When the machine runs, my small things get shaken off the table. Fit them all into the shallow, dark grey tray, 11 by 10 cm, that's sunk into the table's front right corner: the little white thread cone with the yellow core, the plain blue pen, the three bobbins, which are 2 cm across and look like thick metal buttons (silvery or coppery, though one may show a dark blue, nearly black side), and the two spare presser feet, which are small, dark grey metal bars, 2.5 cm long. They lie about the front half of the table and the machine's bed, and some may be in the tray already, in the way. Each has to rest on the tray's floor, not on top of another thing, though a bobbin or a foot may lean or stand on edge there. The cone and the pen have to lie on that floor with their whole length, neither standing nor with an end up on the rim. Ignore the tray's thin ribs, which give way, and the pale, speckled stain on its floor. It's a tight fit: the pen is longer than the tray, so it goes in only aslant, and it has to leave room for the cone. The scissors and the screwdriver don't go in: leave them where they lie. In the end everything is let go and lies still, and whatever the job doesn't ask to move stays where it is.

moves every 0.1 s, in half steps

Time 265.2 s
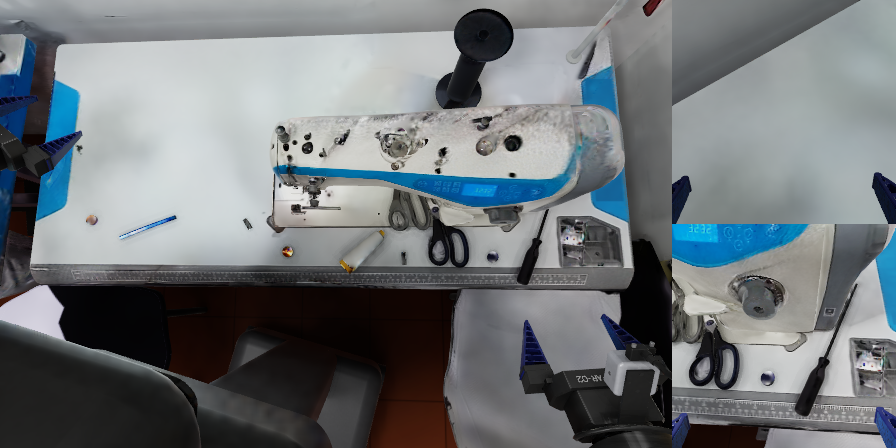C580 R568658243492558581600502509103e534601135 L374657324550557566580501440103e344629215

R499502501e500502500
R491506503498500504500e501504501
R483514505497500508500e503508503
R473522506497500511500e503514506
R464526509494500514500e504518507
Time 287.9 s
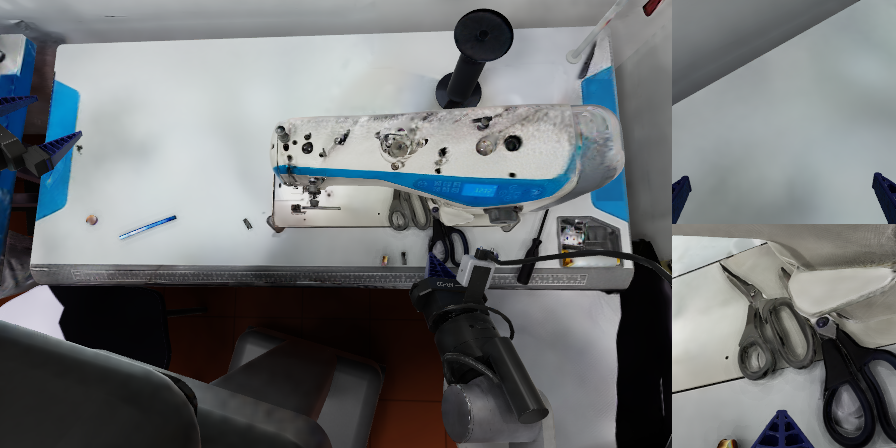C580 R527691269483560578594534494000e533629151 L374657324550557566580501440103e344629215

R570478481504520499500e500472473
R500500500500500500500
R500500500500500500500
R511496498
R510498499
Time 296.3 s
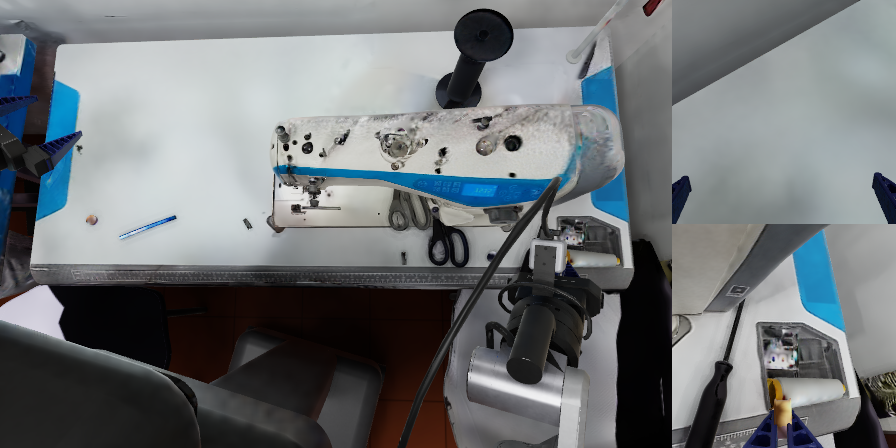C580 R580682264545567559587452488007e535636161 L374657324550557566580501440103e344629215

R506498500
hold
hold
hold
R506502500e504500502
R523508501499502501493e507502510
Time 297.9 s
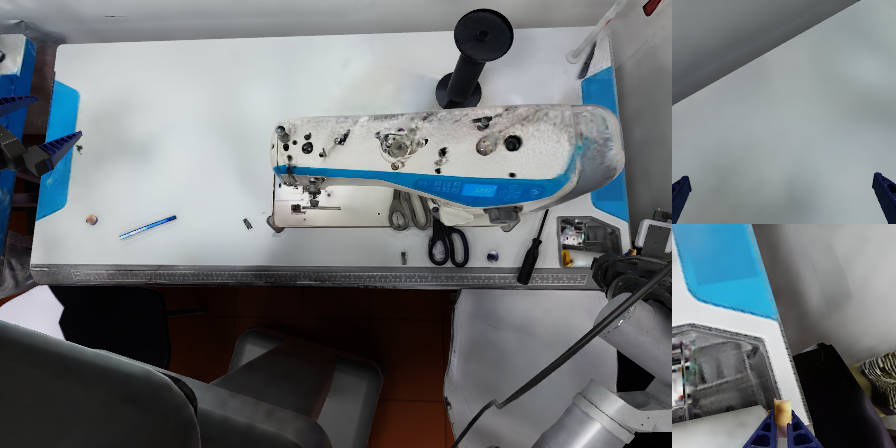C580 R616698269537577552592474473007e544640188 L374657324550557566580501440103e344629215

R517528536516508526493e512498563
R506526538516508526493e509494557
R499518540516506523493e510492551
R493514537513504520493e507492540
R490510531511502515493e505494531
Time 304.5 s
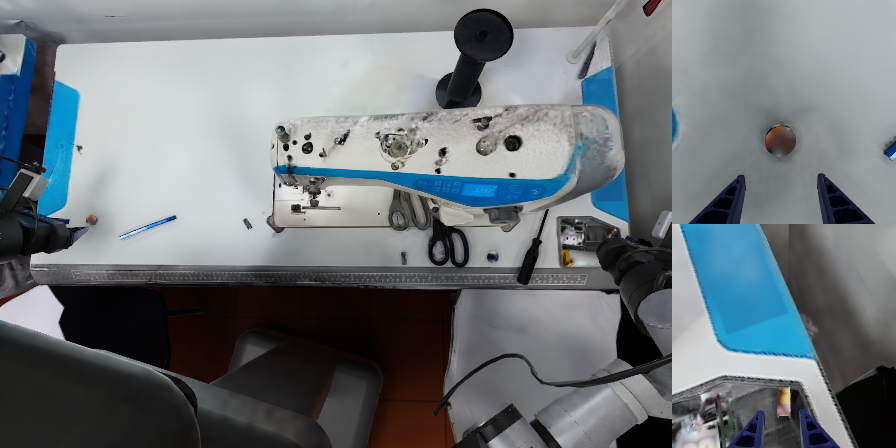C580 R614702277522575562594500466021e545640199 L356701286511594532594501465039e343623202

L504522513500500500492
L504530513
L505532514
L505528512
L505522509
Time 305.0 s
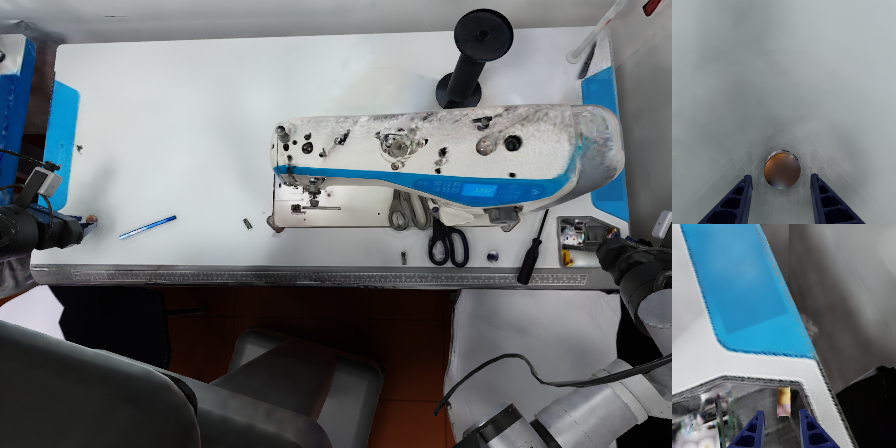C580 R614702277522575562594500466021e545640199 L356708288511594532594501465035e345626205

L504514504
L503508503
L501504504501500499466
L501502501501500499466
L503500500499500499482
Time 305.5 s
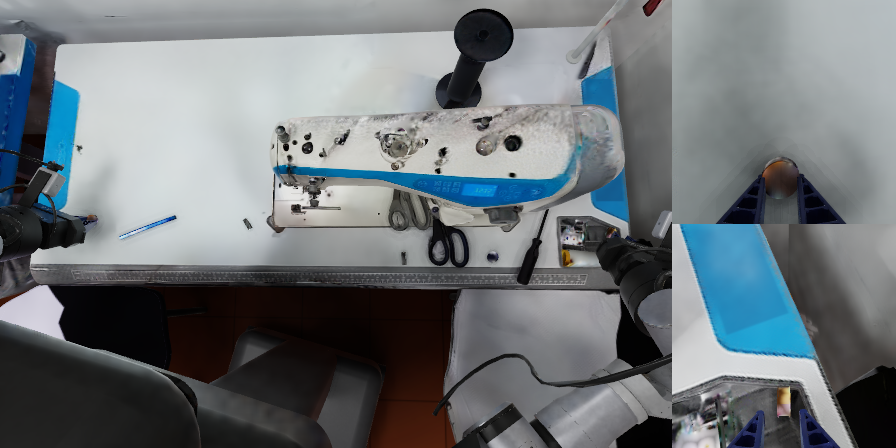C580 R614702277522575562594500466021e545640199 L357709289512594532594501465019e345627205

L501500499499500499482
L500500500500500500482
L500488500
L500476500
L496462493
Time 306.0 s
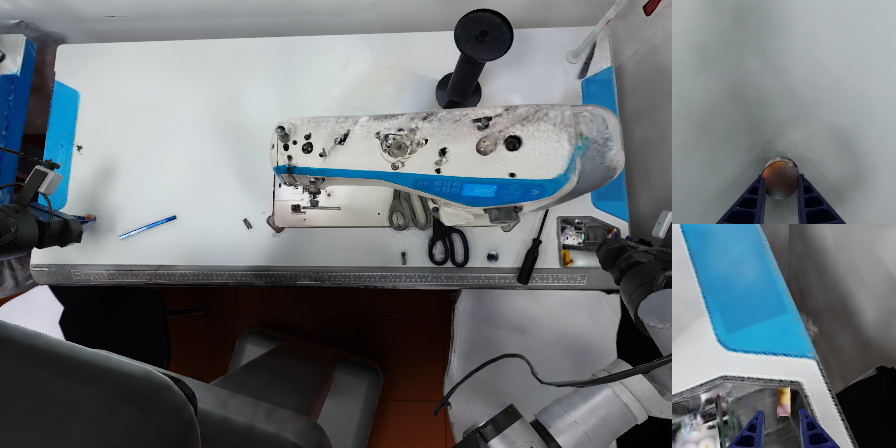C580 R614702277522575562594500466021e545640199 L357706289512594532594500465019e344626205

L493454487
L495472491
L499492499
hold
hold
L510500502500502500490e498500504
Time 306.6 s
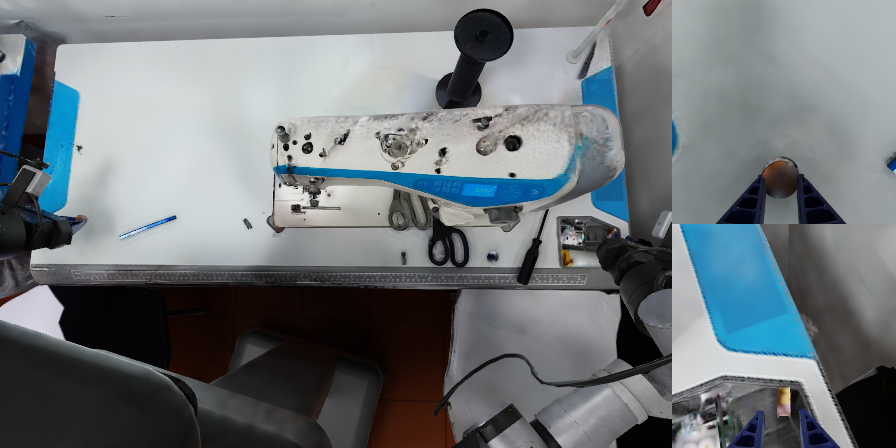C580 R614702277522575562594500466021e545640199 L356702287512594532594500465019e343624204

L536502513500508497490e497504517
L574504527502518493490e496512534
L606502535503528492490e495516551
L630500534505534490490e494514563
L648496529505540490490e494512576
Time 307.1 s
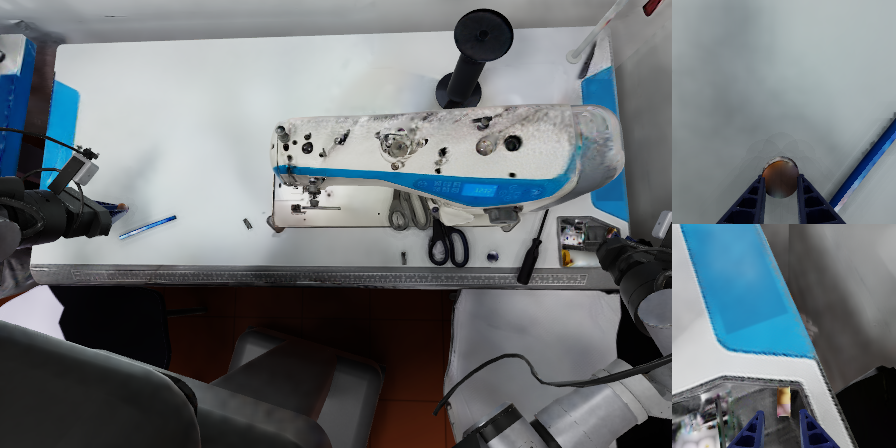C580 R614702277522575562594500466021e545640199 L381703294524592530584495446019e342626215

L654492515503544492490e497510585
L650488502503546494490e500506588
L638488486503546497490e501498589
L620488473504546499490e503490588
L598490464504544502490e504482584
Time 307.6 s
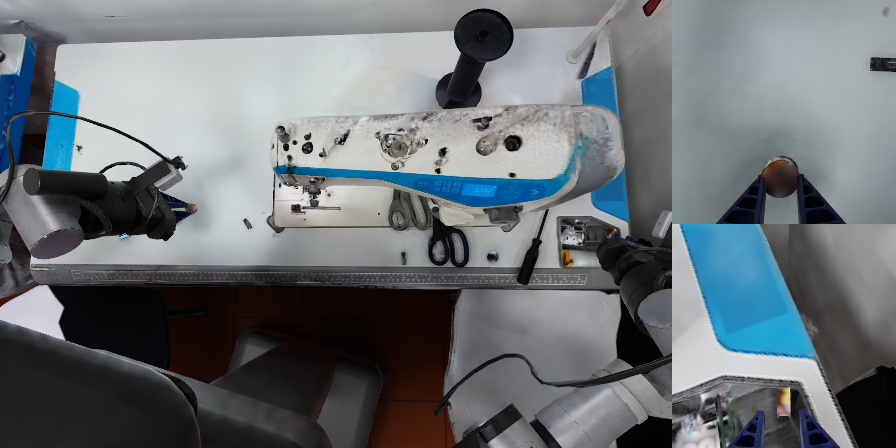C580 R614702277522575562594500466021e545640199 L416700291537591519555495417019e342626237

L574494462503540506490e506478579
L551498461501536507490e507474572
L532500462503532509490e508472561
L515500467503526509490e505472550
L508500473501520507490e504476540
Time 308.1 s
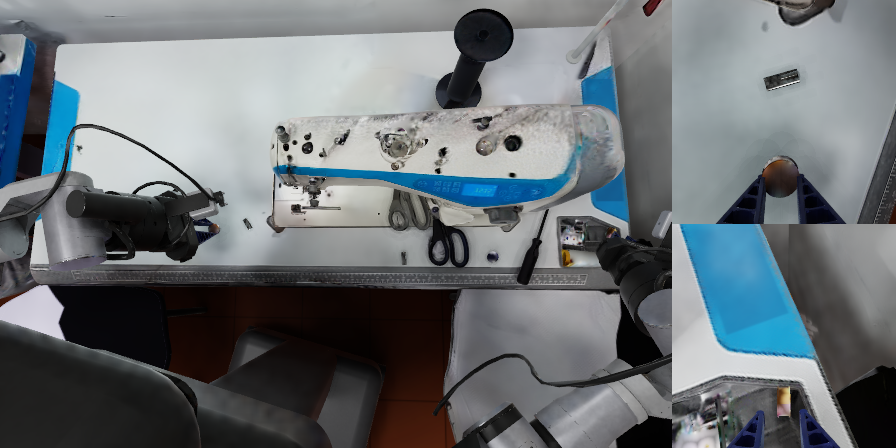C580 R614702277522575562594500466021e545640199 L426700281535593510530499405019e343619253

L501502483501514507490e505482528
L499500490501508504490e502488517
Le501494507
hold
hold
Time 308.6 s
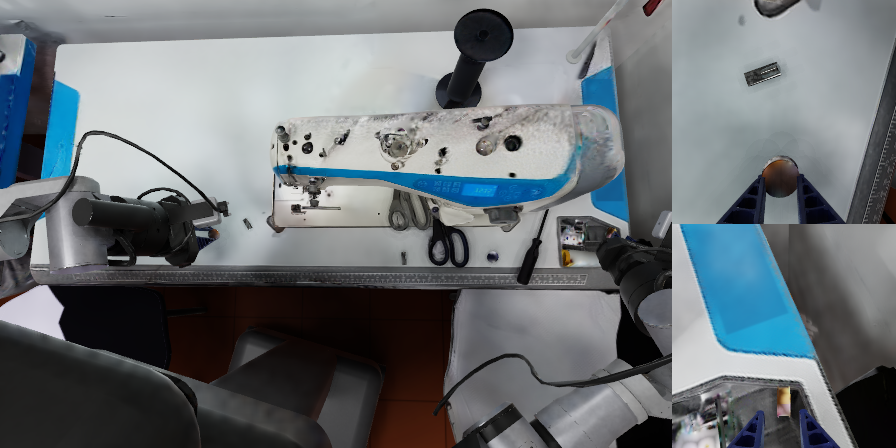C580 R614702277522575562594500466021e545640199 L426700279533594509525500403019e344617256

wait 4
L500514500
L500528500
L500534497
L499534496
L499528496
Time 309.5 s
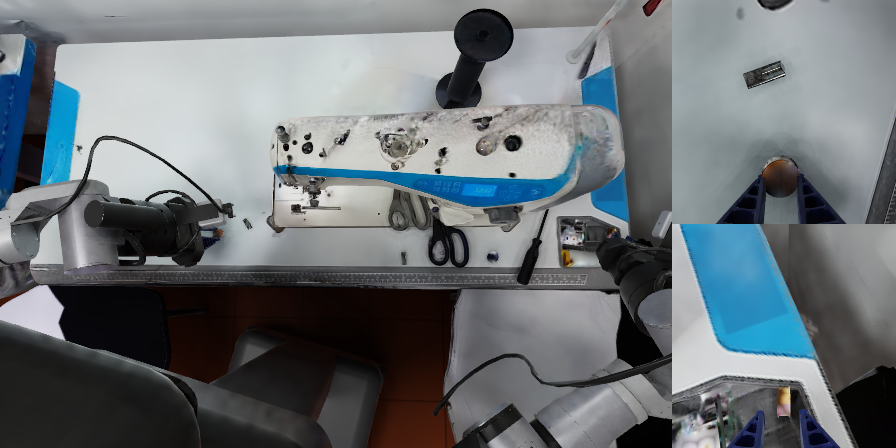C580 R614702277522575562594500466021e545640199 L426707280533594509525501403019e345620255

L499522496
L500516497
L500510497
L500506497500500500514
L500504497500500500510
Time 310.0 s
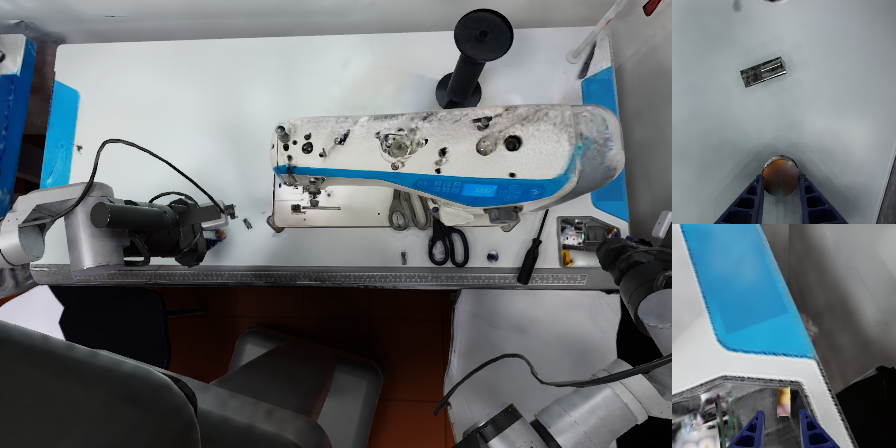C580 R614702277522575562594500466021e545640199 L426709280533594510525501403025e346621255

L499502496497500500507
L500502497
hold
hold
L500488500
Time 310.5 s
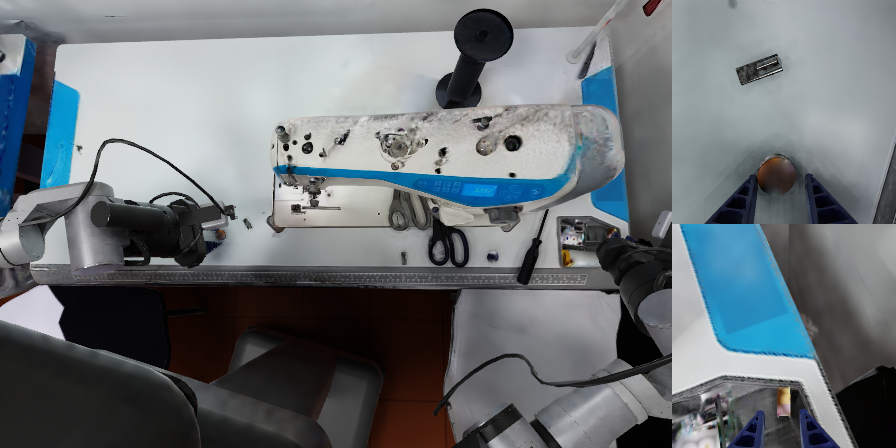C580 R614702277522575562594500466021e545640199 L426709280533594508525500403029e345621255

L499476499
L493462498500500500494
L486454497500500500494
L492472500
L497492497
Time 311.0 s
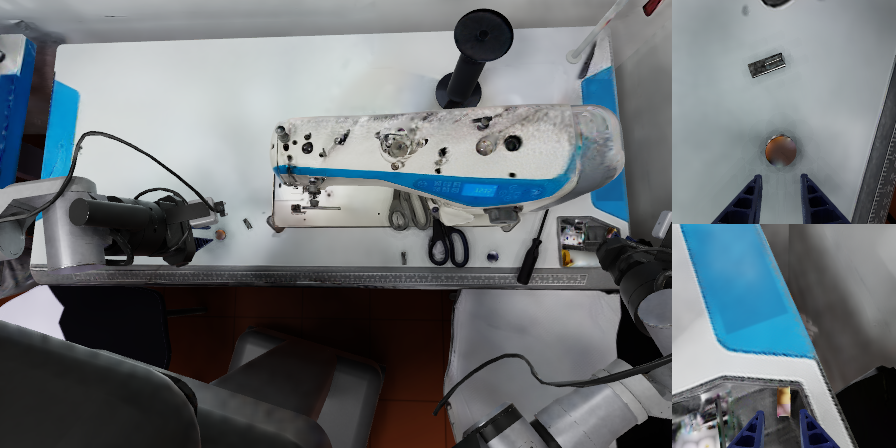C580 R614702277522575562594500466021e545640199 L424701280533594509525500403023e343616255

L499500496
hold
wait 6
L478502509500498506500e497500494
L426506526498492521500e492498486
L369504535494488538500e485496475
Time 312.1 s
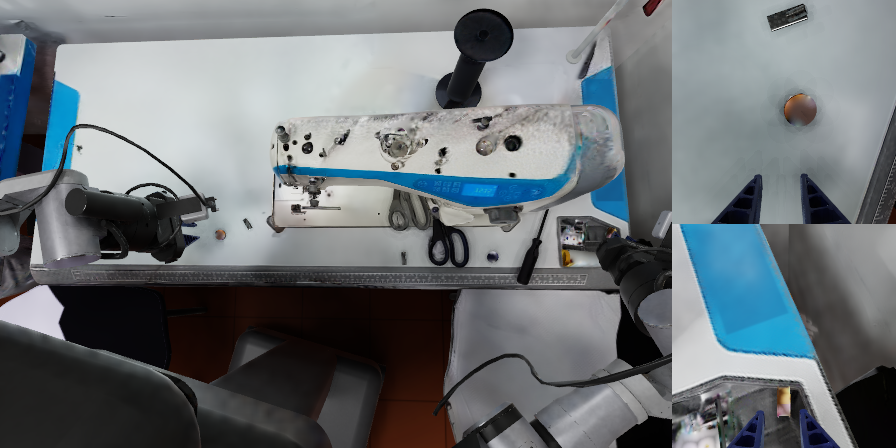C580 R614702277522575562594500466021e545640199 L413702282522597508528501404023e342616254

L341494528490486542500e483494470
L352486512486486535500e483494470
L401486502488490522500e488494478
L460492501495494510500e496498493
L493498501
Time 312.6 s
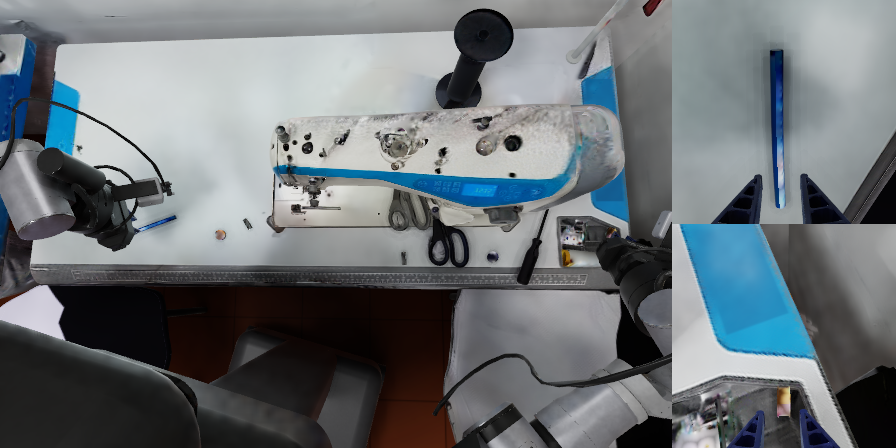C580 R614702277522575562594500466021e545640199 L387700284500600500535500406023e339614248

hold
hold
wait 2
L503516503
L501532504
L500536503
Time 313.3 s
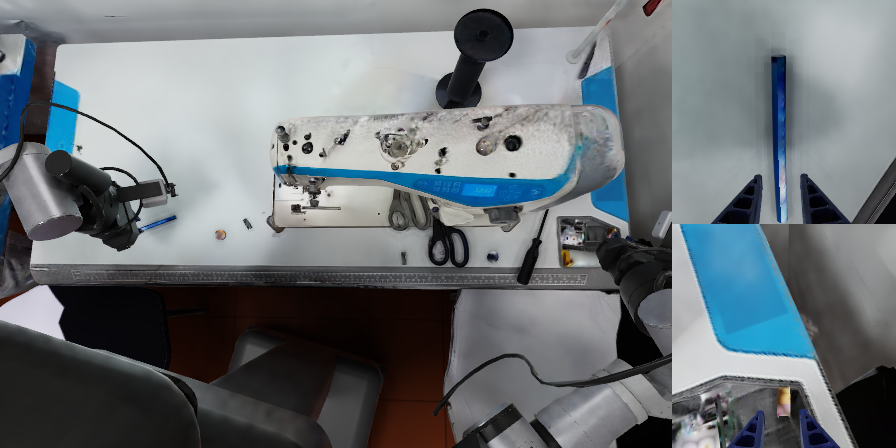C580 R614702277522575562594500466021e545640199 L387704284499600500535500406023e340617248

L500534503
L500528500
L500522500
L500514500
L500508500
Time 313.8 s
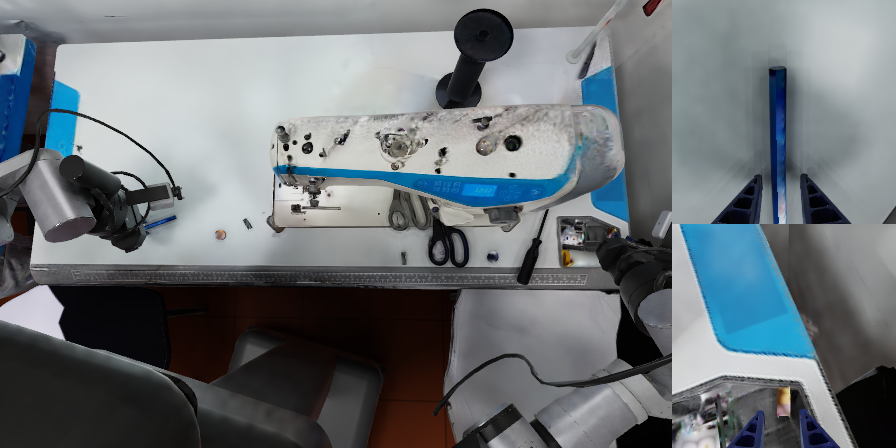C580 R614702277522575562594500466021e545640199 L387710284499600500535500406023e341620247

L500504503501500499477
L500502503500500500477
L497500500500500500492
L499500499500500500494
L499500499500500500494
L499500499500500500494
L499490499
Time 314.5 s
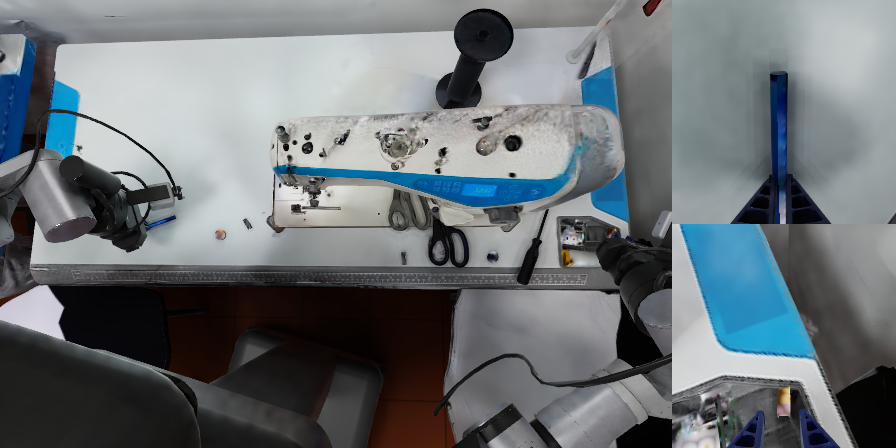C580 R614702277522575562594500466021e545640199 L387710284500600500535500406007e341620247

L500478500
L500462503
L500452503
L500470503
L501492501
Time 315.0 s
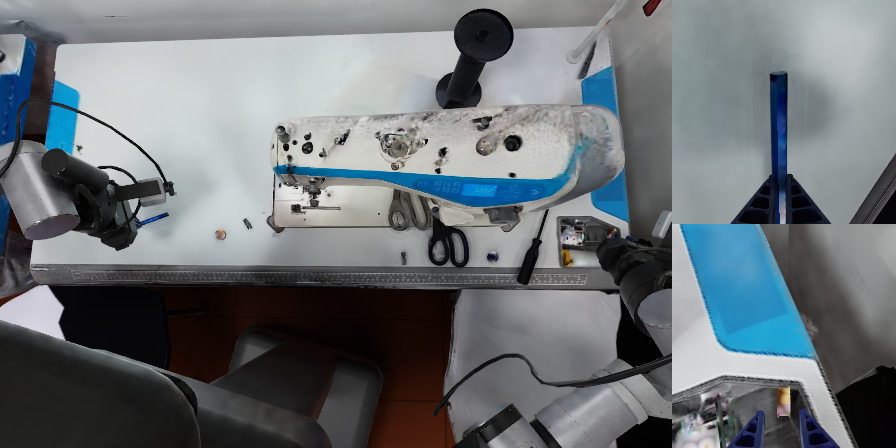C580 R614702277522575562594500466021e545640199 L387702285500600501535501406007e339616248

hold
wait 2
L523502495497504497494e508510506
L581506482495514488494e529534522
L647504464492526480494e556556543
L683492450491538478494e581562561
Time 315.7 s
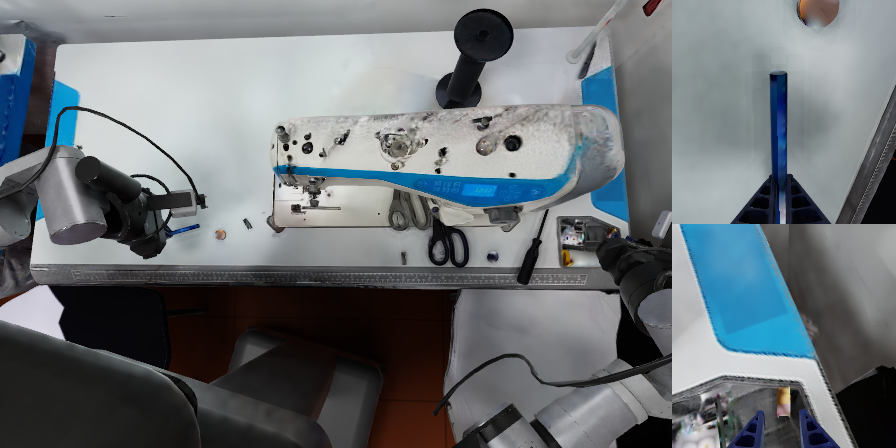C580 R614702277522575562594500466021e545640199 L408703279509599495522493403007e347623254

L680480444494546481494e594554568
L648474447498544486494e588538560
L590480465500530492494e560520537
L536490489502512496494e523506516
L507498499
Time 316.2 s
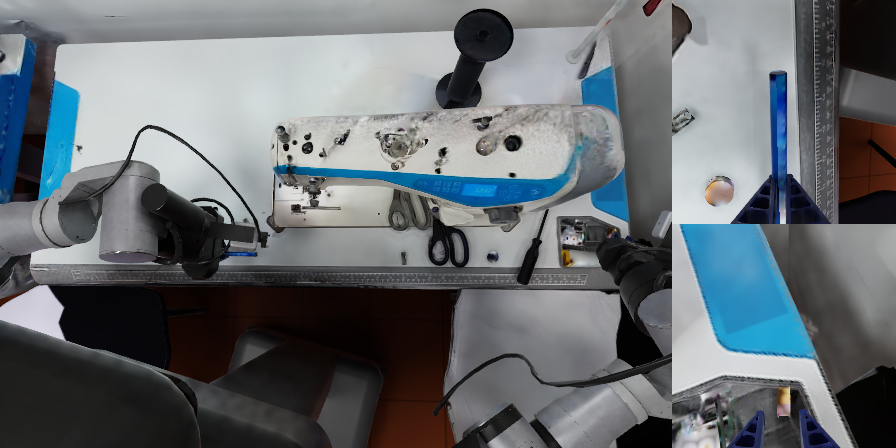C580 R614702277522575562594500466021e545640199 L434699269515598489496490401007e363631265

hold
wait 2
L508500500501498501494e511500509
L530504497501498504494e537500528
L553506495503500509494e569498551
L558506501508500514494e588488563
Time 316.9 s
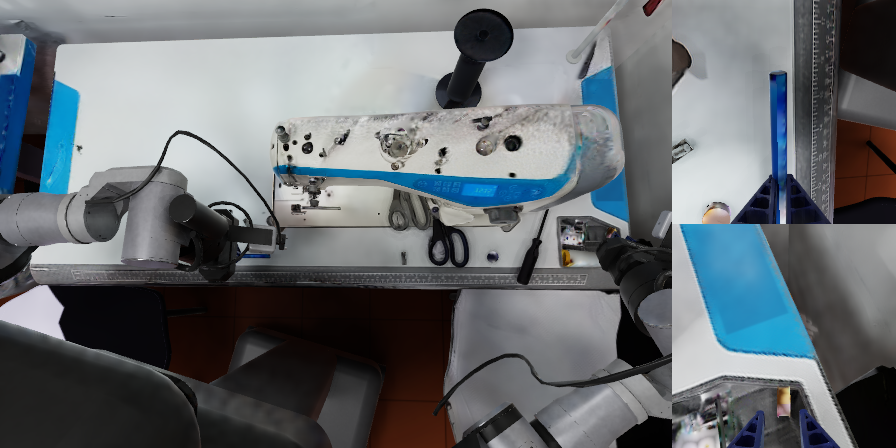C580 R614702277522575562594500466021e545640199 L439700268512599490498491400007e369631270

L551506507514500517494e593478561
L535506514515500516494e582474550
L519504515512500510494e551480529
L507502507505502506494e522492512
hold
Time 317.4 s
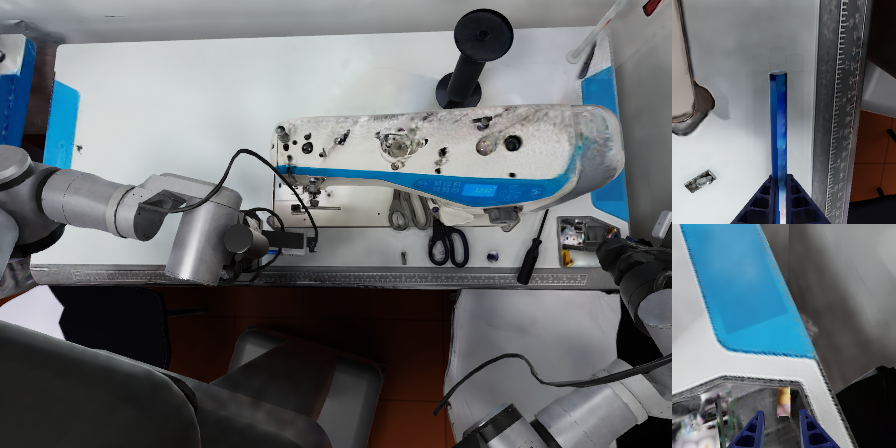C580 R614702277522575562594500466021e545640199 L447701270501600500500500400007e386627280

hold
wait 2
L500514500
L500528500
L499534499
L499532499
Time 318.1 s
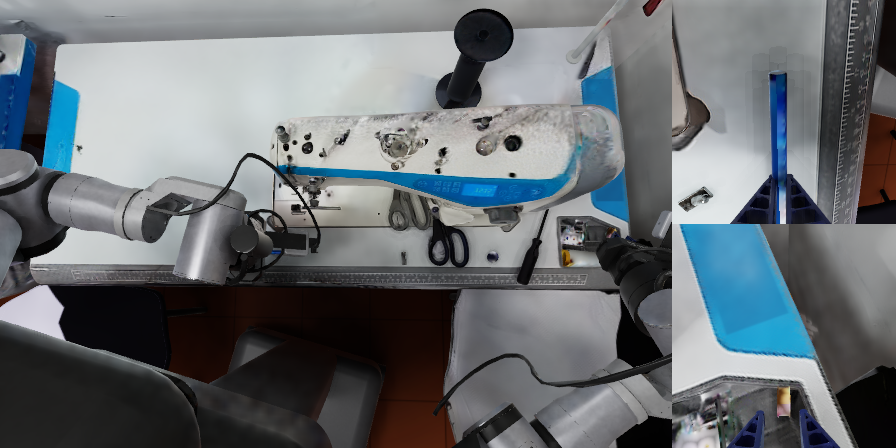C580 R614702277522575562594500466021e545640199 L448706271501600500499500400007e386628279

L499526499e500496503
L499520496e501494504
L497512503
L497508503
L499504501501498499514
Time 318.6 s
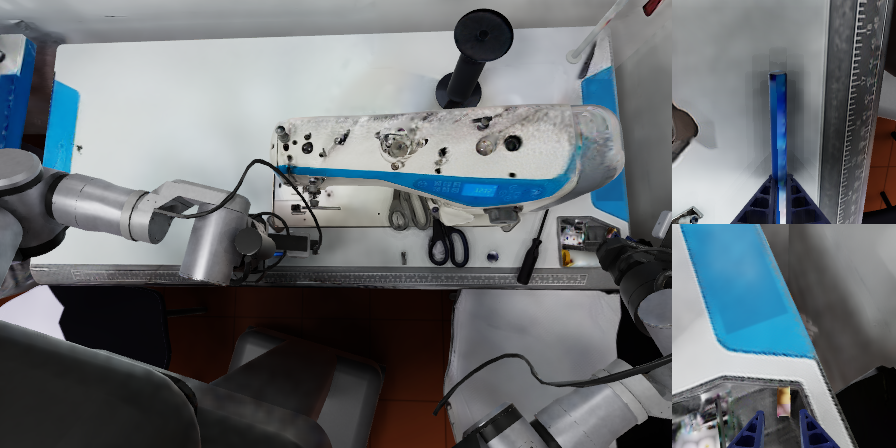C580 R614702277522575562594500466021e545640199 L448709270501600500499500400007e387628279

L500502500500498500509
L499502499500500500505
hold
hold
hold
L500488500
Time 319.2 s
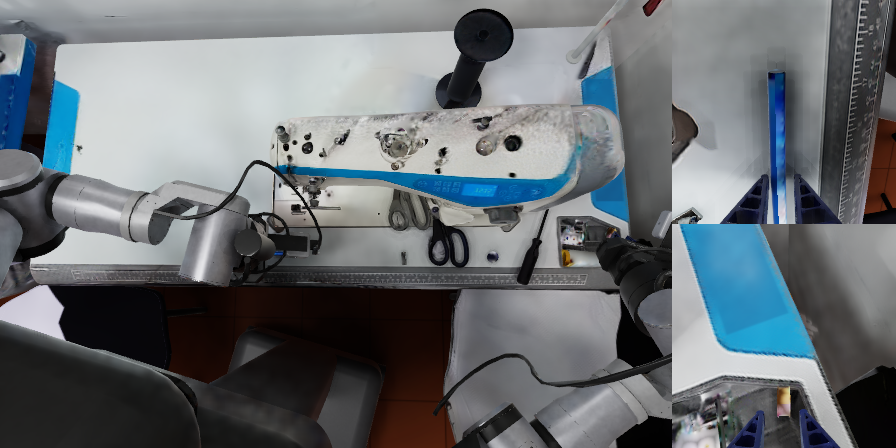C580 R614702277522575562594500466021e545640199 L447709270501600500500500400016e387628279

L500476500
L500462503500500500524
L500454503500500500524
L503470506501500499513
L503490506e501484510
